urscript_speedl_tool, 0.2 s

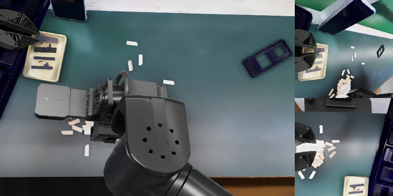R -58 807 100, -28 96 1, 4 0 100, 17. L -183 802 270, 76 65 -3, -5 0 -100, 9. Camera 850, 5 98 18, 100 -5 0

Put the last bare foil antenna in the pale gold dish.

speedl(in_tool([0.012, 0.002, -0.038, 0.00, 0.00, 0.00]), a=5) # right
rq_move(205) # right
speedl(in_tool([-0.011, 0.000, 0.007, 0.01, 0.00, -0.01]), a=5) # left
rq_move(239) # left
